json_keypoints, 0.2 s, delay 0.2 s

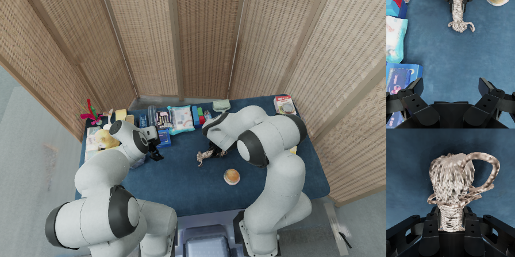R 388 -41 24, -10 41 -91, -97 -24 0, 28. L 349 227 181, 10 -41 -91, -97 -24 0, 85. Camera -147 45 1253, 50 1 -87, -3 -100 -3
{"right": {"points": [400.4, -90.1, 132.4, 411.7, -34.9, 23.8, 364.9, -46.2, 23.8]}, "left": {"points": [337.6, 276.4, 289.4, 298.4, 214.7, 180.7, 400.4, 239.5, 180.5]}}

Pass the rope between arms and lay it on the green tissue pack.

{"right": {"points": [398.7, -90.5, 153.9, 396.4, -38.5, 45.3, 376.7, -43.3, 45.3]}, "left": {"points": [338.0, 276.5, 290.2, 298.8, 214.6, 181.6, 400.8, 239.4, 181.4]}}
